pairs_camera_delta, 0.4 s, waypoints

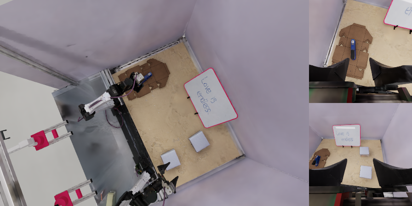R 108 396 1004, 83 -49 25, 51 86 -2, 89. L -109 -157 1301, 65 -42 63, 62 78 -12, 71. Camera 1490, 0 -9 -100

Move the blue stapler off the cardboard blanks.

R: position x=+0 y=+0 z=+0 | L: position x=-23 y=-31 z=+110 rotation rx=-2.7 ry=-8.4 rz=+1.7 grip=-6
